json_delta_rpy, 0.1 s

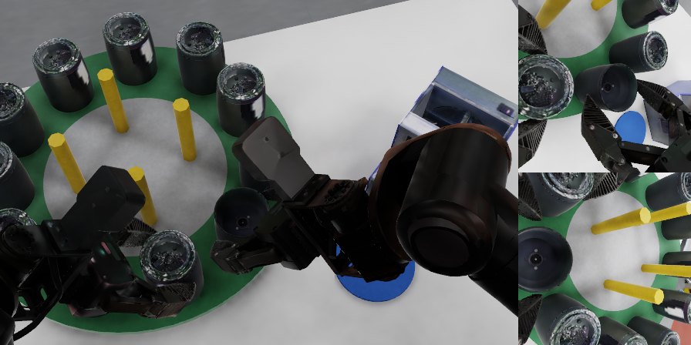R 479 -24 97, 50 41 -77, 64 -77 0, 83. L 438 60 91, 26 -59 -77, -91 -42 2, 69. Camera 122 13 838, 49 -9 -87, -17 -98 0

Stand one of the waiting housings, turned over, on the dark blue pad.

{"right": {"position": {"x": -8.6, "y": -7.5, "z": 13.6}, "rotation": {"roll": 1.3, "pitch": 0.4, "yaw": -0.5}, "grip": 0.88}, "left": {"position": {"x": -1.5, "y": -2.2, "z": 12.7}, "rotation": {"roll": -2.6, "pitch": 1.8, "yaw": 1.8}, "grip": 0.49}}
